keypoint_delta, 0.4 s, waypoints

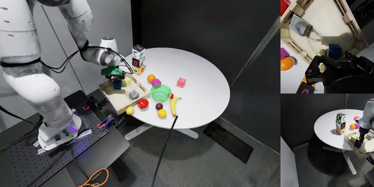R -187 686 732, 0 100 -1, -100 0 6, 77. Camera 758, 0 75 67, 100 0 0

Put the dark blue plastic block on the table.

R502537502497500503506501500
